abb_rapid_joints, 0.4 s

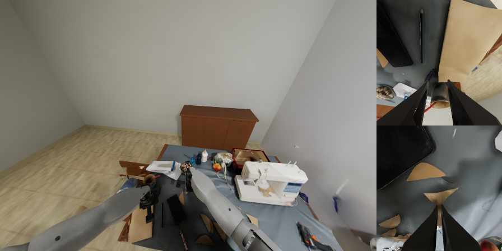R joints -22 -5 40 70 68 -36 84, 541 30 51, -1 1 -100, 100 -1 -1, 7. L joints 22 59 -58 -107 -58 -20 65, 441 281 107, 17 6 -98, -34 94 0, 40. Torso joints -47. Base. Camera 152 57 882, 83 -1 -55, 0 -100 1
T_ROB_R: MoveAbsJ [-22.4,-4.7,40.2,69.9,68.4,-35.5,83.6], vmax, fine, tool0;
T_ROB_R: g_MoveTo 7.4;
T_ROB_L: MoveAbsJ [21.8,58.7,-58.0,-106.5,-58.4,-19.6,65.3], vmax, fine, tool0;
T_ROB_L: g_MoveTo 39.7;
Set_torso [-46.5];
Set_base [0.0,0.0,0.0];

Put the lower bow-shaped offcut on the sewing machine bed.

T_ROB_R: MoveAbsJ [-22.6,-4.8,40.3,70.0,68.5,-35.7,83.8], vmax, fine, tool0;
T_ROB_R: g_MoveTo 0.6;
T_ROB_L: g_MoveTo 39.9;
